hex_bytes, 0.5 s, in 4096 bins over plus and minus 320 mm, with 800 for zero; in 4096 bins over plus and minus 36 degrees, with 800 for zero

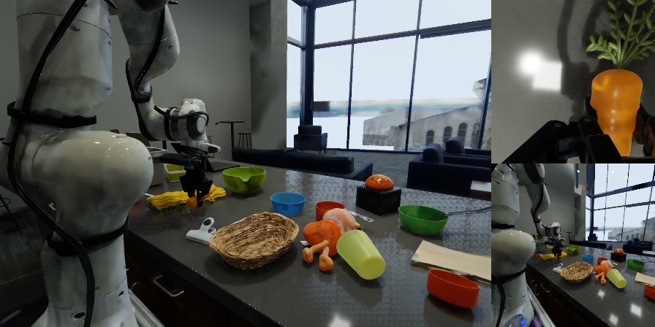R -179 307 861, -3 100 -4, -82 0 57, 32. Camera 342, 0 20 98, 100 2 0

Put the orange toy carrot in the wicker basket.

8847056368447DE86CFED
